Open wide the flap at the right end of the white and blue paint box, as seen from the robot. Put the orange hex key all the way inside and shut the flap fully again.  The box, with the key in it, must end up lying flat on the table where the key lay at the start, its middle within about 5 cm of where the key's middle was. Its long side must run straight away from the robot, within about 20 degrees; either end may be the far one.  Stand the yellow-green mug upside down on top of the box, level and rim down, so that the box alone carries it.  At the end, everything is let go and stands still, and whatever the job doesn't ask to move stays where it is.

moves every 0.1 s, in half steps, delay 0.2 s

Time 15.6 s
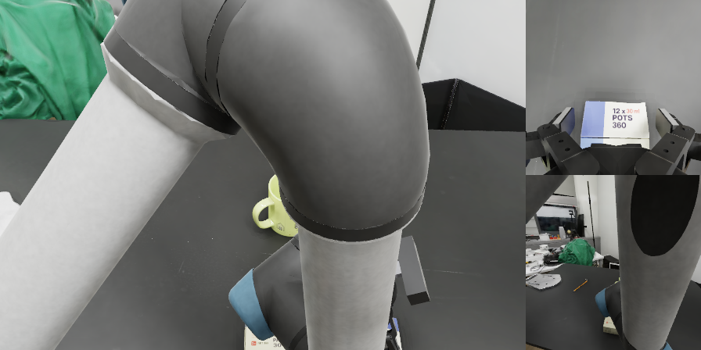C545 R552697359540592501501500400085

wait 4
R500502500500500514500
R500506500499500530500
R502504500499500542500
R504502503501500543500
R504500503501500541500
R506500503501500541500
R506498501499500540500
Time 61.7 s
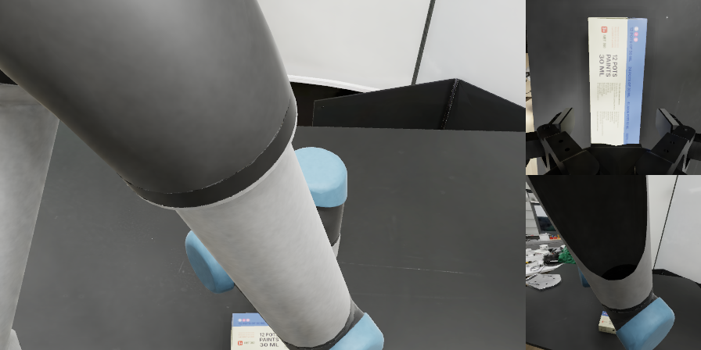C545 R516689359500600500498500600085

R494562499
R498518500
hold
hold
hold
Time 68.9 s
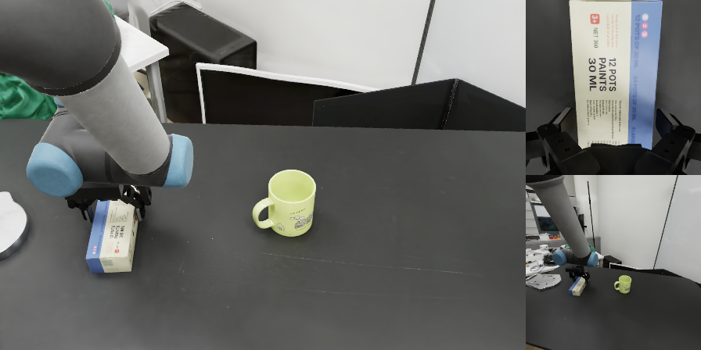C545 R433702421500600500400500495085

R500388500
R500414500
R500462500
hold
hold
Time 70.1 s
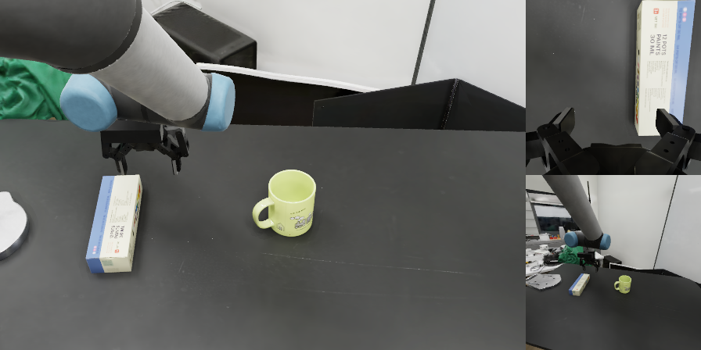C545 R464675433500600500400500499085

R751418529500508500500
R707432499500506500500
R639454491
R619462492
R531494497
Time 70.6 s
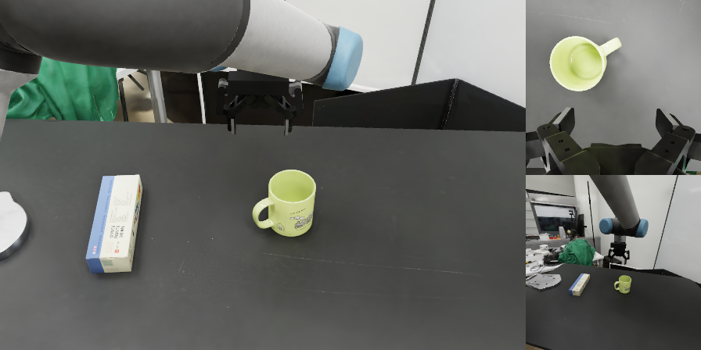C545 R506661437500600500400500503085

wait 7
R500502500
R500510502501504496500
R497520504504508490500
R493532505504512487500
R489540504507514483500
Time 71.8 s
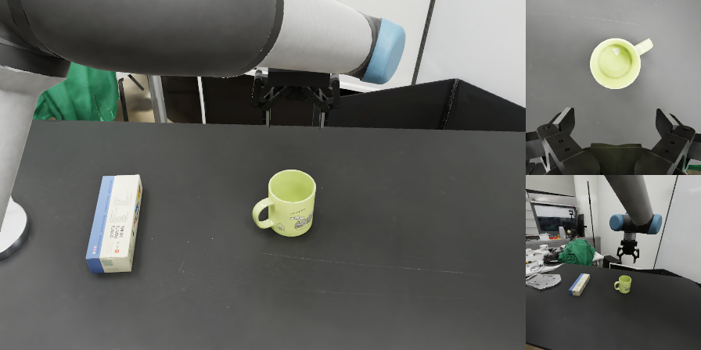C545 R516659437502600501400502506085

R485548506508518479500
R483552503512522476500
R480554501515524474500
R474552496519526475500
R469548491521530473500
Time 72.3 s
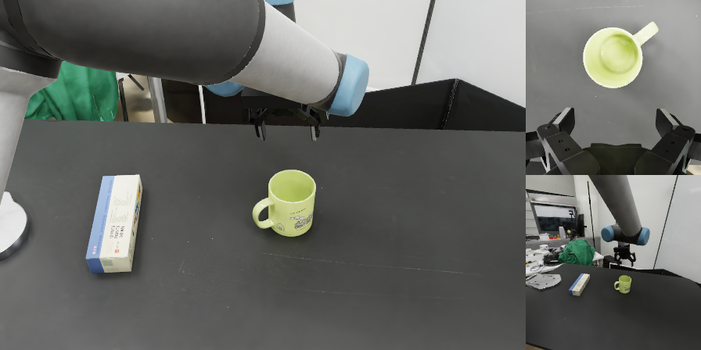C545 R513668438517598506403516519085

R466542484525532474500
R465534478529532473500
R462528471533532475500
R459520467537534476500
R456512458538534478500
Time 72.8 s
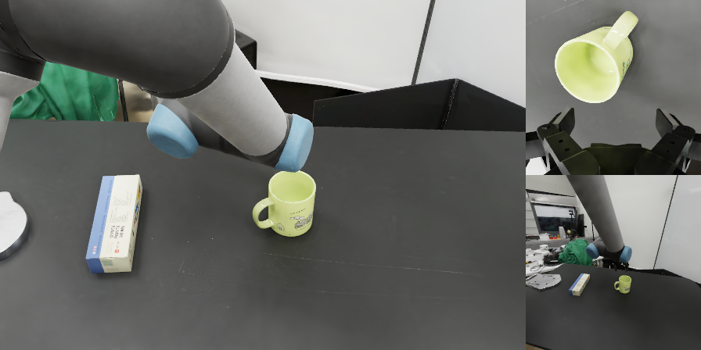C545 R507677436540590518415529545085

R455502452538532480500
R456496446540530482500
R459490444539528486500
R463486441539526488500
R465482441536524490500
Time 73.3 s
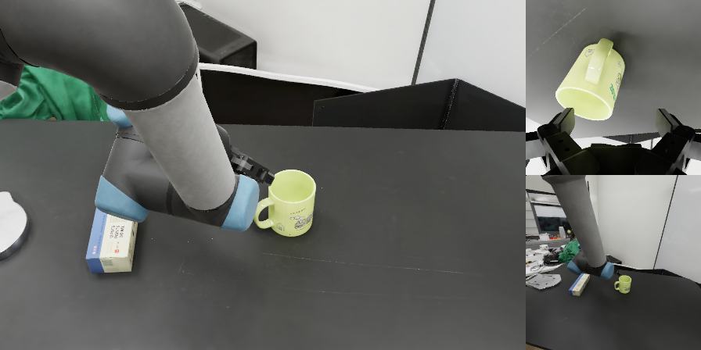C545 R498678426559574530435523572085

R469480444534520492500
R472482451530518493500
R479484458523514496500
R483488467517510497500
R490492478511506498500
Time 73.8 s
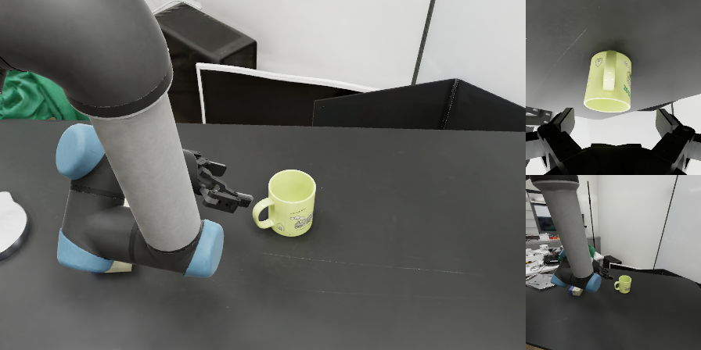C545 R491673414571560538450504587085

R496496489
R499500496
hold
hold
hold
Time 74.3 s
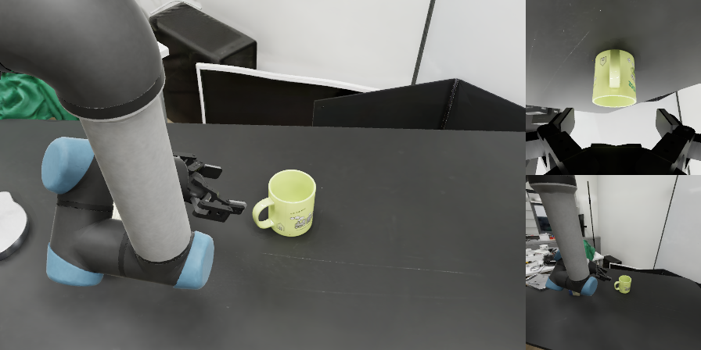C545 R489672412572557539453500588085

R500530500
R500588500
R498614498
R498576498
R500524500
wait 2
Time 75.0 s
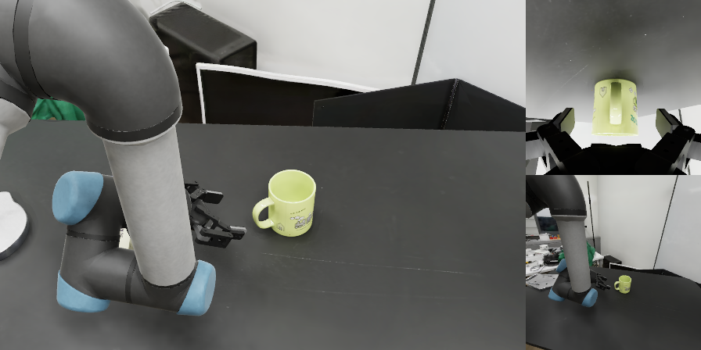C545 R489687411572557539453500588085

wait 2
R499500504500502502500
R496502511500510502500
R493502519500520502500
R489498527500528500500
R487492526502526498500
R490490521502518498500
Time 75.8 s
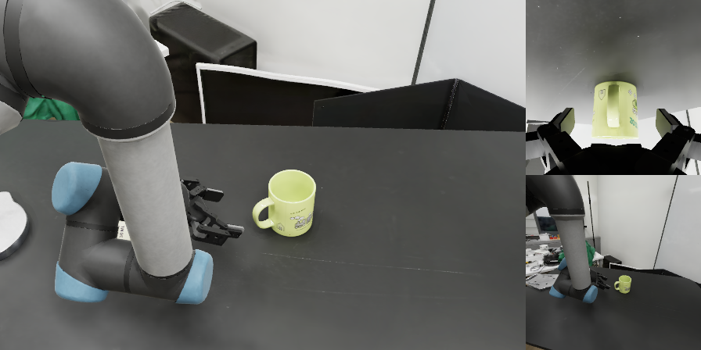C545 R489688413574558533460501591085

R494492511502508498500
R499494504
R500494502
R500496502
R500496502
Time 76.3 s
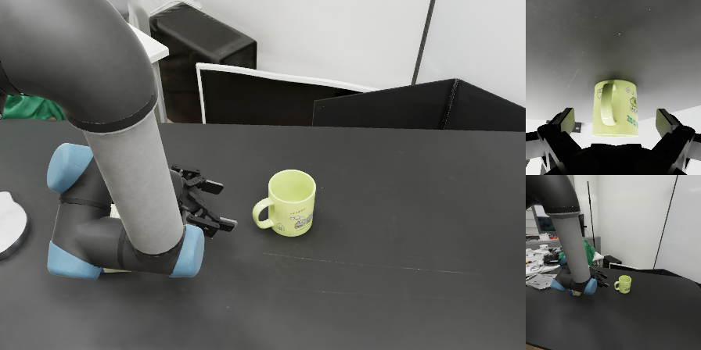C545 R487688416578557525469500595085

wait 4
R500500502500502500500
R498504510500510502500
R497504520500518502500
R496502526500524502500
R495498528500526500500
R494494523500524498500
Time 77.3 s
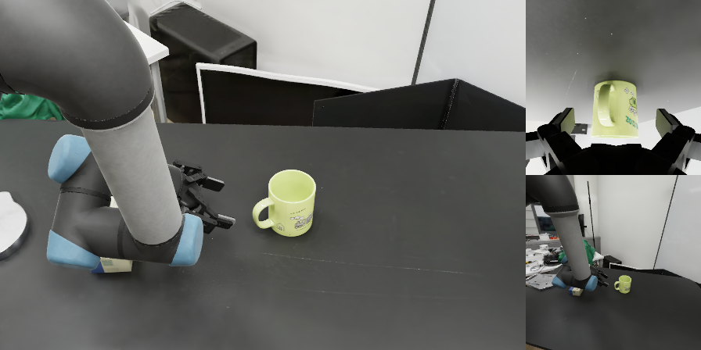C545 R487688419579558518478500598085

R495492517500516498500
R497494508500506498500
R499498504
hold
hold
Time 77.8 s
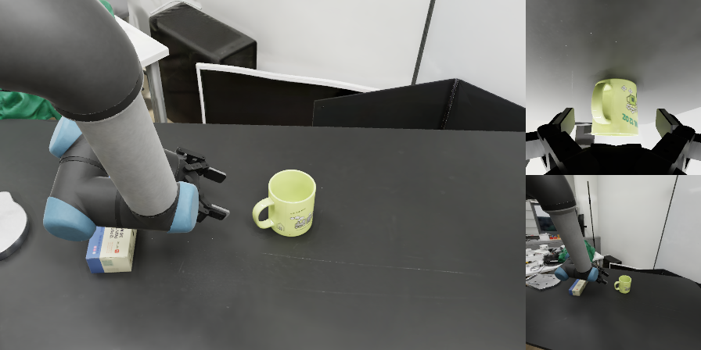C545 R486687422581558509489501599085

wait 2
R502506498
R511514498500496502500
R521526495499490506500
R532536493499482508500
R538542490499478508500
R543540487499474506500
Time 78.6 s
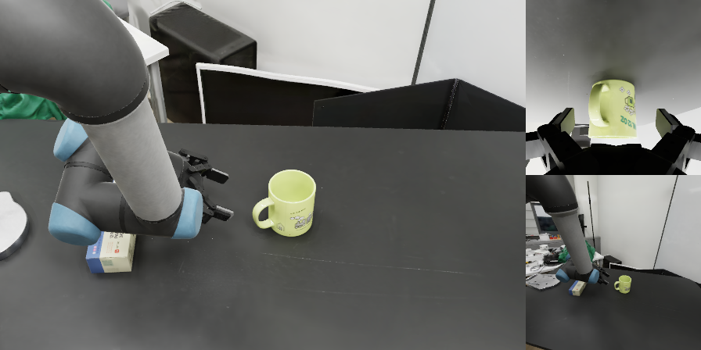C545 R488689422580559512485500599085

R543536485500470502500
R540528482500468498500
R536520482501470496500
R529514483499476494500
R523508484499480494500
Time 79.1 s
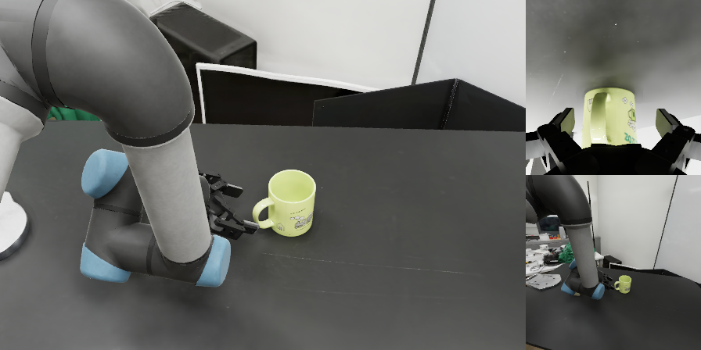C545 R497695420574560530464499593085

R514508488499488494500
R508506491498494498500
R503508494
R501506494
R501504496
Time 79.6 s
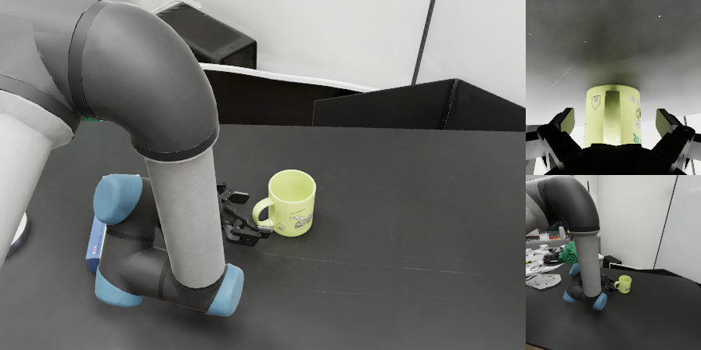C545 R501696418573557538453500588085

R501504496
R501504496
R500504498
hold
R500502500500500500460
R500500500500500500460
R500500500500500500460
R500500500500500500460
R500500500500500500460
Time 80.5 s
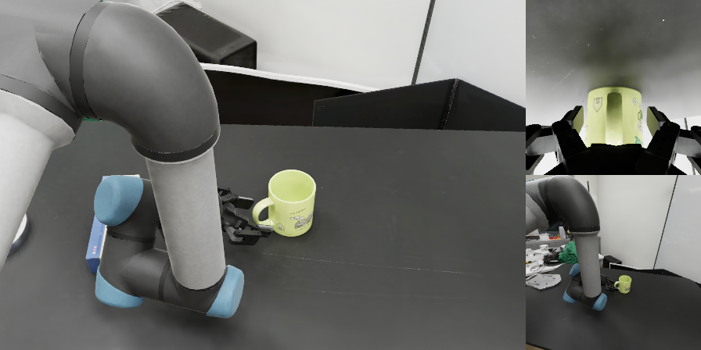C545 R501696418572557538453501588059

R500500500500500500461
R500500500500500500475
R500500500500500500484
R500500500500500500484
R500500500500500500484
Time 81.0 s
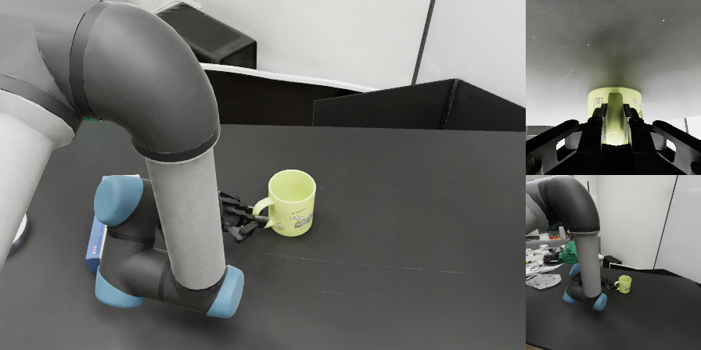C545 R501696418572557538453501588016

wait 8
R500488500
R500476500
R500464500493500515490
R500458500487500530490
R500452502481500539490
R498452502481500539490
R498454502481500539490
R498454500481500539490
